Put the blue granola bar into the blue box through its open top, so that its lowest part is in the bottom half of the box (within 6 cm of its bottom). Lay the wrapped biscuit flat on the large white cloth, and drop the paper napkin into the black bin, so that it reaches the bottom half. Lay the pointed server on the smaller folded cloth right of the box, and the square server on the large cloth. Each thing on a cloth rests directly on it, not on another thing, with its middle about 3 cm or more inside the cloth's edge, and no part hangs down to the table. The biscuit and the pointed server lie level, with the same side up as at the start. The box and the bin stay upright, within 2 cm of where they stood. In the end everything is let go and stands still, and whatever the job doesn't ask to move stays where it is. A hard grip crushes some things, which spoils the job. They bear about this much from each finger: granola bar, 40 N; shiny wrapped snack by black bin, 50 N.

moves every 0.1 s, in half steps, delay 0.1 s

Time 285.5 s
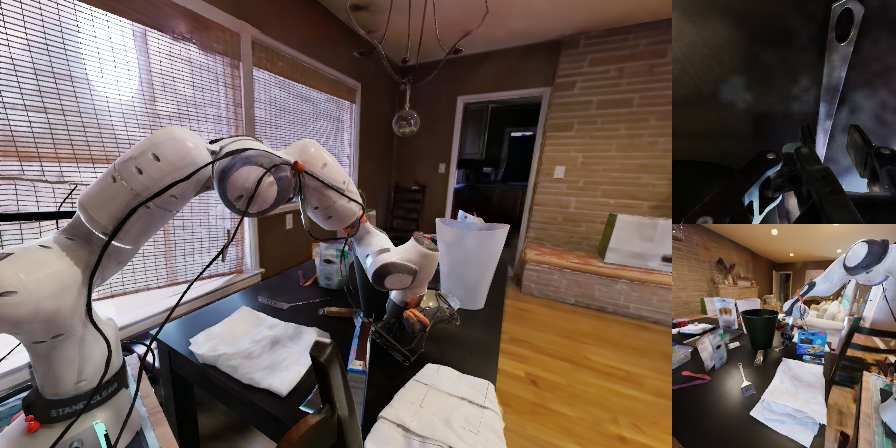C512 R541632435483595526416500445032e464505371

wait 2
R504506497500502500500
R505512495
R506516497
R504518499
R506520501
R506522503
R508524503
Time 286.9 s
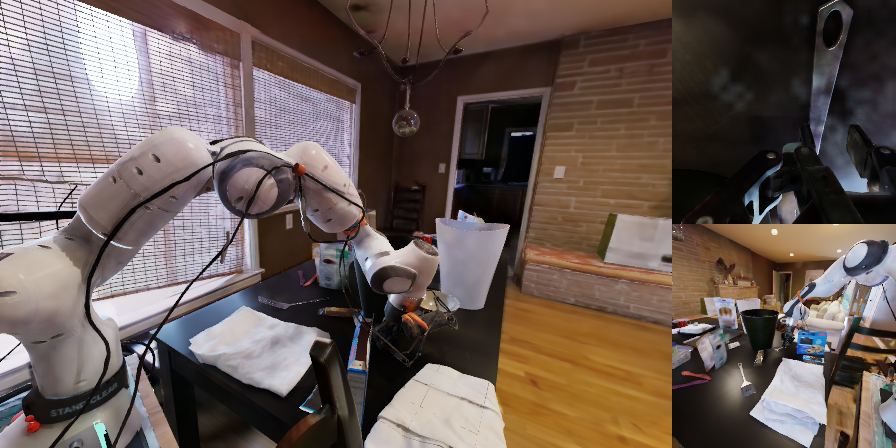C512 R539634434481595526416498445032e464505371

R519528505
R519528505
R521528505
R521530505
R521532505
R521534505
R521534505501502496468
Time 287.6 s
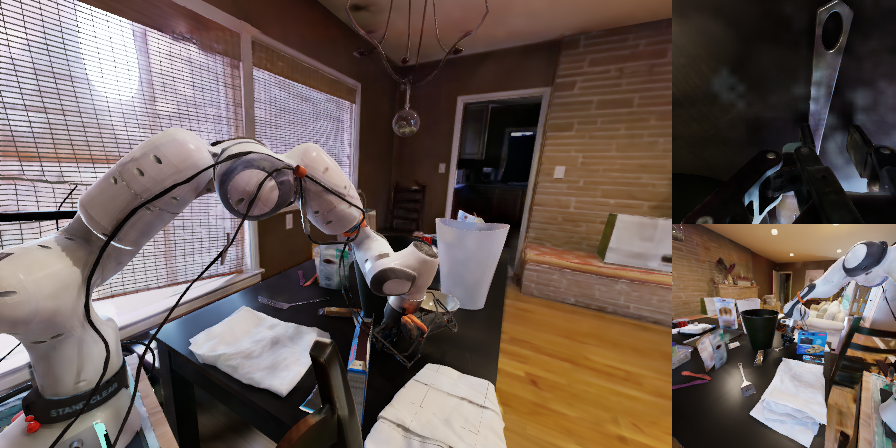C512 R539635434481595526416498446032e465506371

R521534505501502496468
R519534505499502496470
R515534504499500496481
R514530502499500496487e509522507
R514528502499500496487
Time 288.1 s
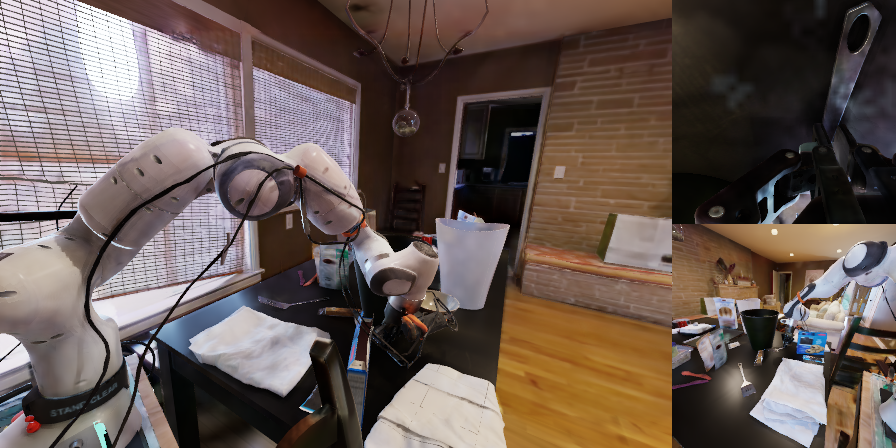C512 R539635435482595526416499446012e465505370

R514528502499500496487
R514528502
R514528502
R514528502
R514528502
R514528502
R514528502
R514528502
R514528502
R500500500500500500490
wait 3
R501484496
R505466491
R516448468496490501490
R525434446492480503490
R532436425490470503490
R543446413488466504490
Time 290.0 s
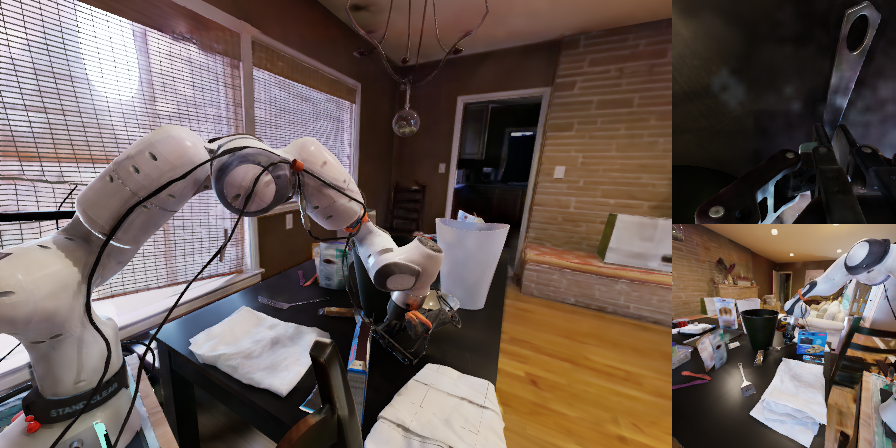C512 R541629430480595524419497442012e464504369

R543460405488480502490
R539470404490496499490
R535476404492506499490
R527474401494520499490
R521472400496530499490
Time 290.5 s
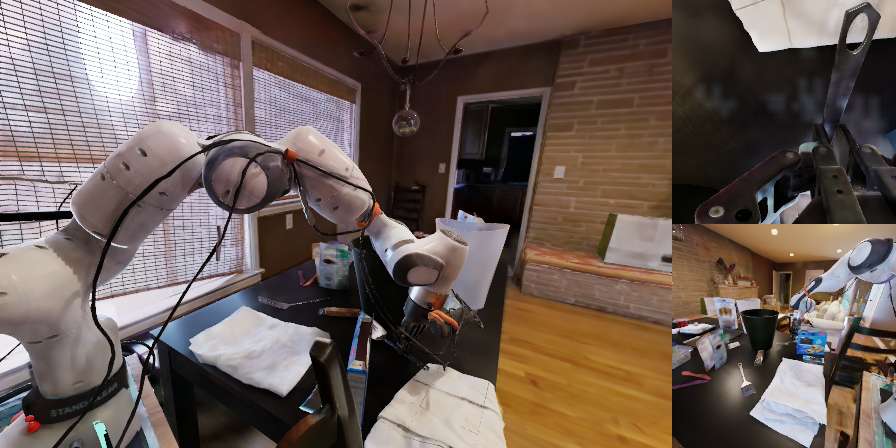C512 R549624413480596520419495441012e464502364

R510474426496528499490
R507474430497534496490
R507474434499540494490
R508476428501548494490
R507478420501552496490
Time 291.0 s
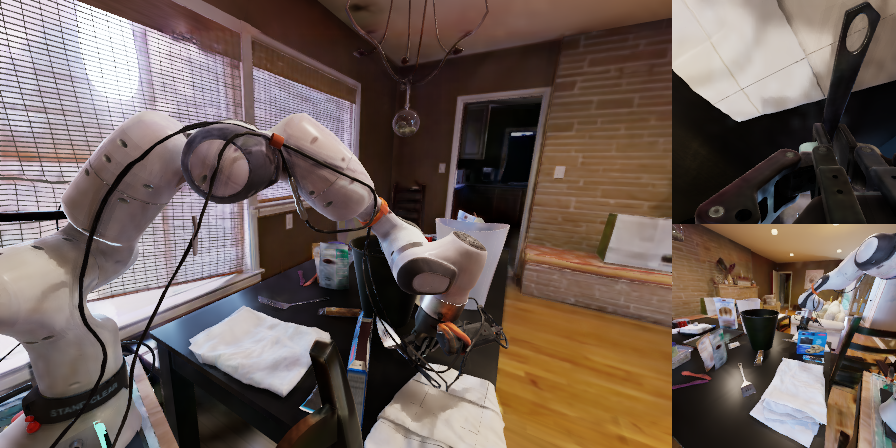C512 R552621399485596524408495461012e462498358

R509480418501554496490
R509482420501554496490
R512486426499554496490
R513488432499554496490
R515492435499554494490
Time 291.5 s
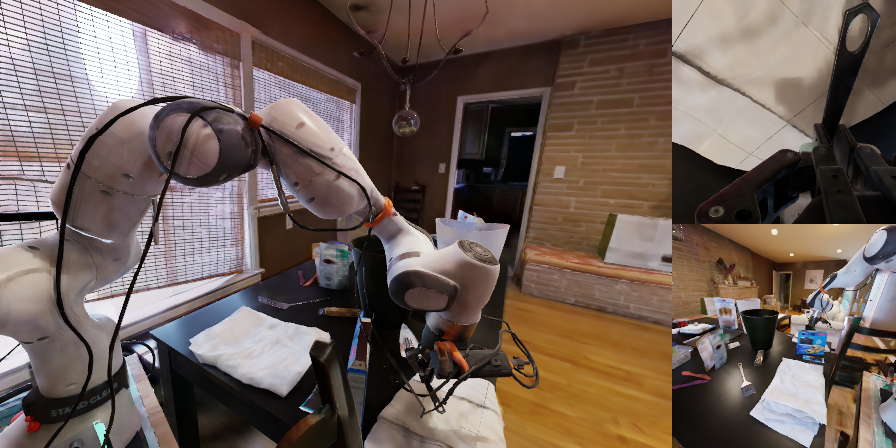C512 R555620383495596529400497494012e459493353

R516496439499554494490
R516504443499552494490
R515508447499548496490
R511506464499534496490
R509510477499524496490
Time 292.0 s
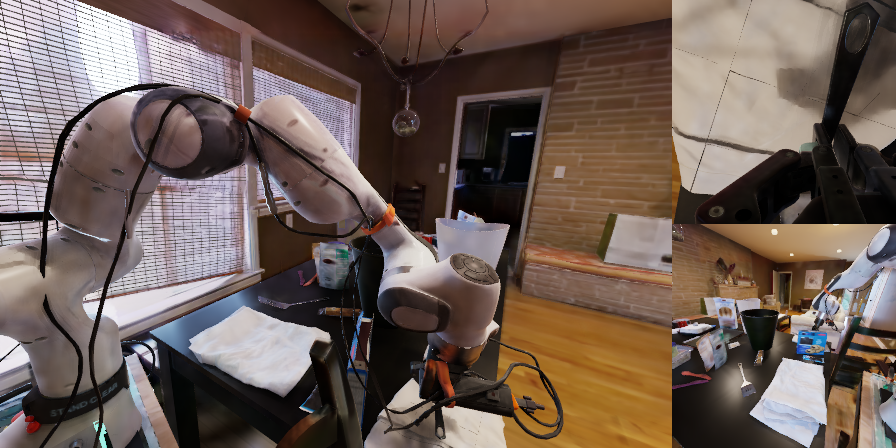C512 R557623372506595530403498525012e458492350

R510514486499516496490
R511516490499512496490
R511514494499510496490
R514516496499506496490
R514518498
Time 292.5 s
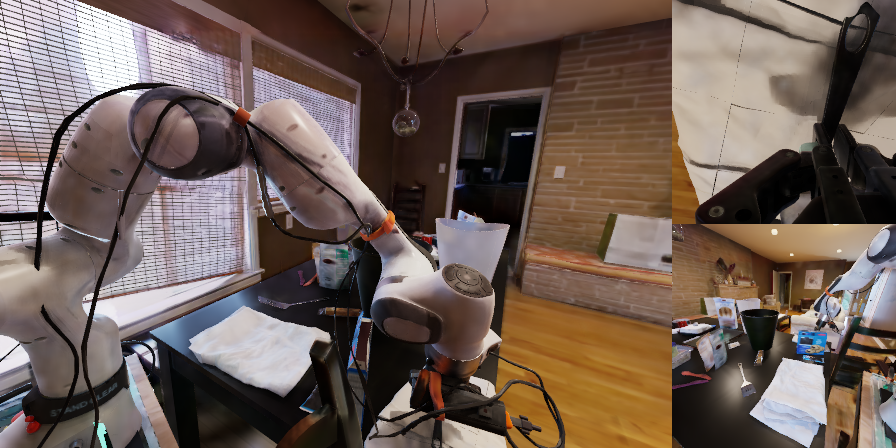C512 R557626370509595529405499533012e458492350

R514520500
R514516500
R516516502
R516514502
R516508502
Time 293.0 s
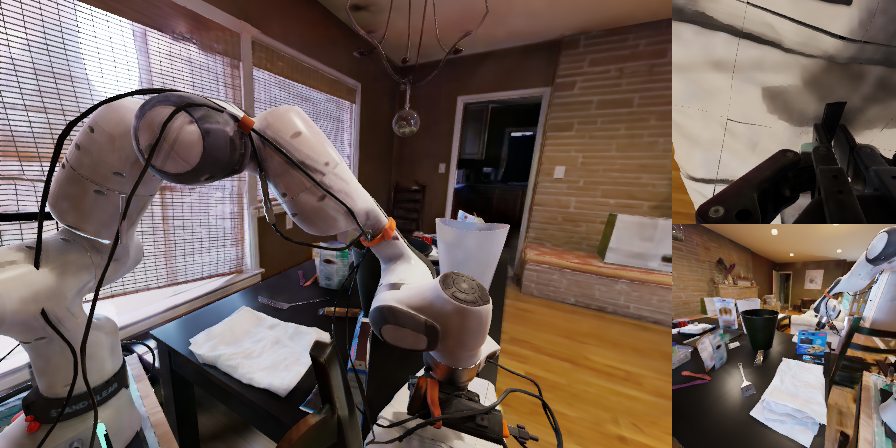C512 R556629370509595529406499534012e459493350

R519504503
R519502503
R519500503
R519500503
R517500504
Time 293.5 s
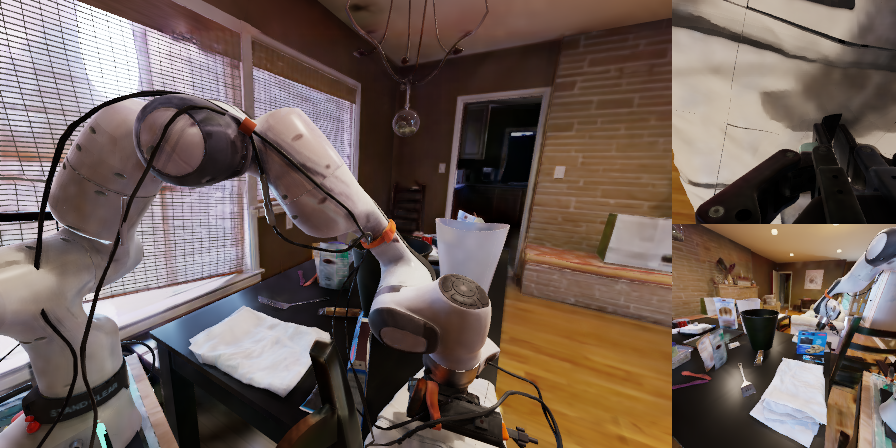C512 R557630370510595529406499534012e459494350

R515502506
R513502506
R509502505
R505502503
hold
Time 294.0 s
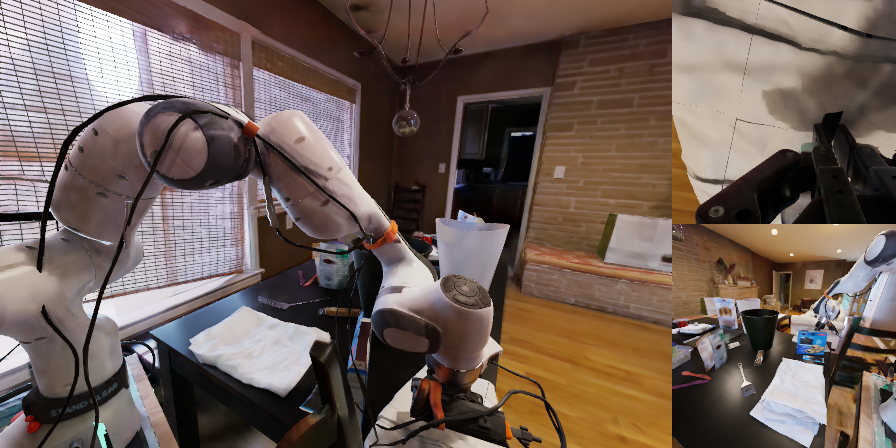C512 R559630370511595529406500534012e460495350

hold
hold
hold
R498498500498500502518
R498498500498500502518
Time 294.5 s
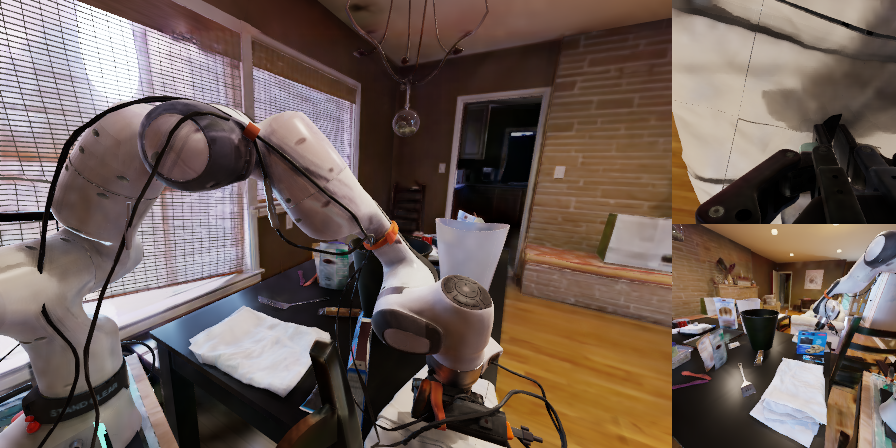C512 R559630370511595529406501533012e460495350

R498498498498500502518
R495500497498500502510
R495500495
R495502495
R495500495
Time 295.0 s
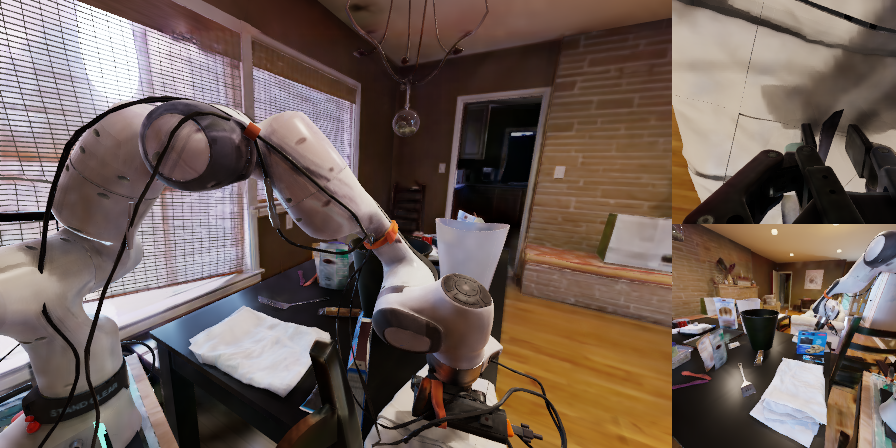C512 R559630371511595529406501533030e460495350

R494500497
R494500499
R494500501
R496500501
R496484501
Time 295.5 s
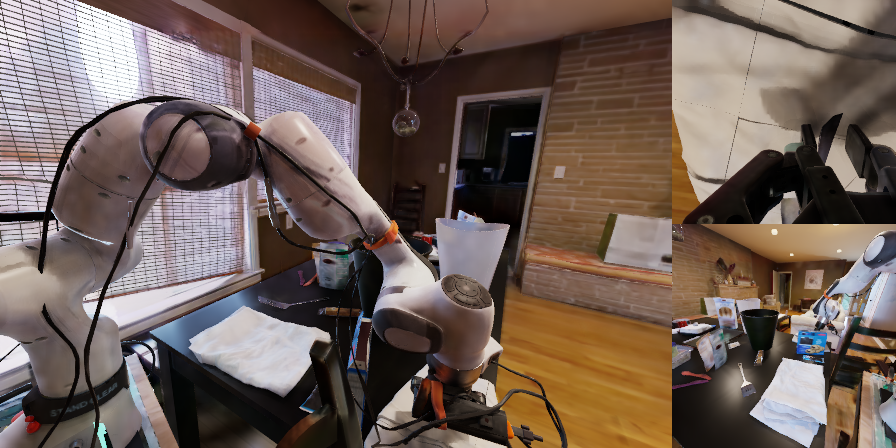C512 R559630370510595529406500533030e460495350

R498470498
R500440498
R498412498
R500388502
R501376504
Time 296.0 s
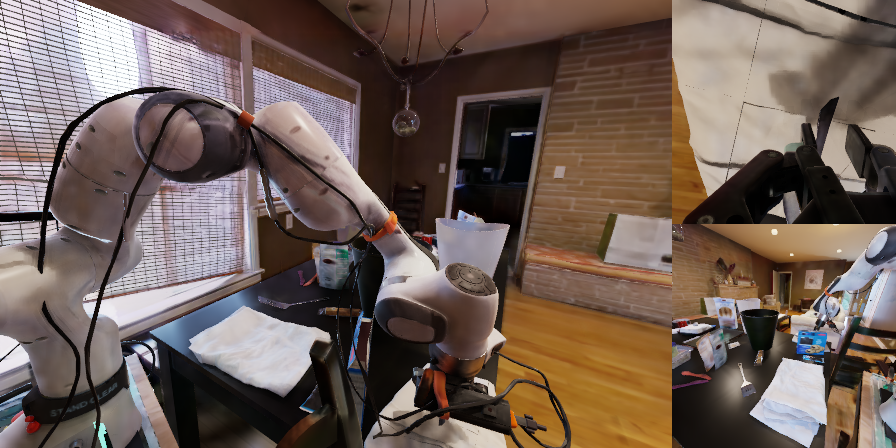C512 R560621371510595529406500533030e457492350

R497408505
R492446503
R490480499
R490502497
R489506495
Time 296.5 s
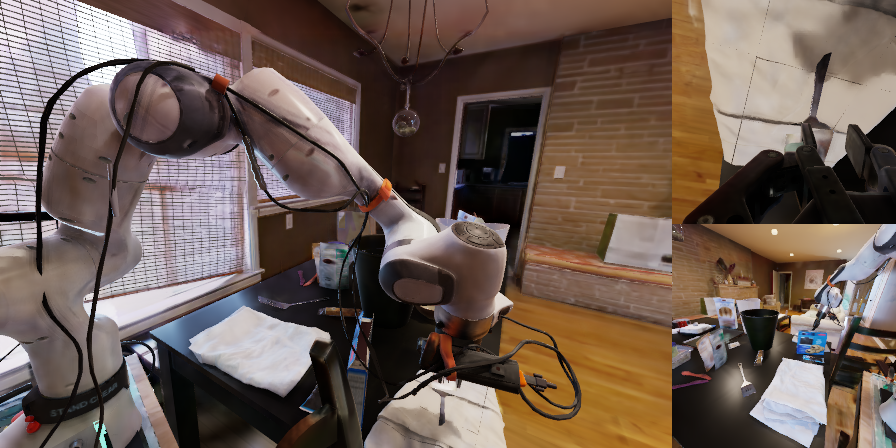C512 R560609371510595529406500533030e452486351

R492506497
R494502499
hold
hold
hold
